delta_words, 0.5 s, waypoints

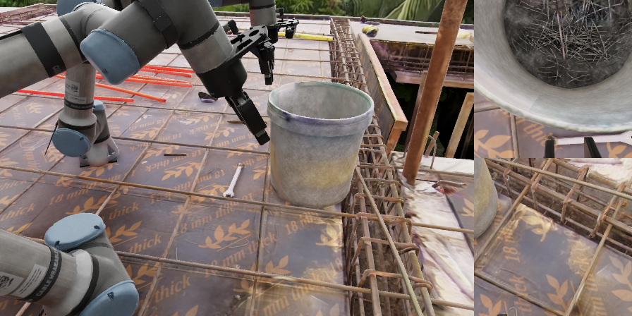R 37 312 605, 45 88 16, 31 1 -95, 88. L 100 369 1072, 13 99 -1, -25 2 -97, 24. Camera 728, 0 52 85, 100 0 0

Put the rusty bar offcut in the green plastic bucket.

R right 0 open 1 L left 160 down 129 away 115 tipaway 1 ccw 6 tipleft 4 open 1
